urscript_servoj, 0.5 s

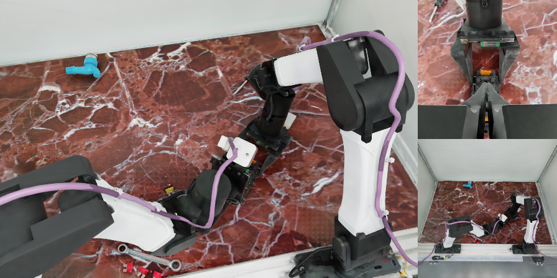R joints 9 118 71 -56 -17 52, 266 -184 10, -26 25 -93, 70 72 0, 53. L joints -72 116 49 55 -27 -5, 225 -148 83, 70 -69 -19, -70 -71 0, 0. Camera -118 -3 724, 55 -11 -83, -19 -98 0
servoj([0.1627, 2.0543, 1.2374, -0.9767, -0.2963, 0.9041]) # right
rq_move(106) # right
servoj([-1.2637, 2.0319, 0.8538, 0.9660, -0.4769, -0.0917]) # left
rq_move(255) # left

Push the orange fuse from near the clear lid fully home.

servoj([0.1633, 2.0891, 1.2187, -0.8945, -0.1921, 0.9043]) # right
rq_move(223) # right
servoj([-1.2171, 2.1386, 0.9852, 0.9561, -0.4278, -0.0705]) # left
